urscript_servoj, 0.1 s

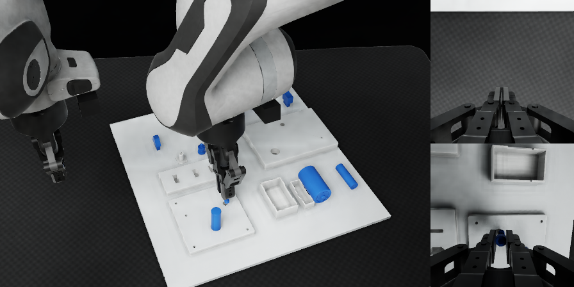R joints 18 17 8 -137 -5 144 56, 410 -49 57, -16 -8 -98, -93 -31 17, 12. L joints 9 -1 -15 -154 -1 153 21, 409 208 109, 0 0 -100, -95 -31 0, 1. Camera -119 -2 700, 70 -4 -72, -5 -100 0
servoj([0.3093, 0.2988, 0.1421, -2.3882, -0.0807, 2.5064, 0.9778]) # right
rq_move(220) # right
servoj([0.1504, -0.0140, -0.2555, -2.6927, -0.0120, 2.6783, 0.3732]) # left
rq_move(251) # left

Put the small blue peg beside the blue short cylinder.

servoj([0.3066, 0.3087, 0.1439, -2.3925, -0.0756, 2.5244, 0.9715]) # right
rq_move(254) # right
rq_move(255) # left
